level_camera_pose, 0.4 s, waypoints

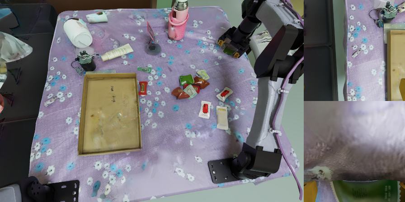R 401 544 540, 3 99 12, 70 7 -71, 72. L -364 240 201, -5 87 49, 99 0 11, 93. Camera 559, 5 90 42, 100 -5 0
R600636385503599512570507429072 L409560300495587549599500511093

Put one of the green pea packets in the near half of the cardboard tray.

R600636383502600508570504428065
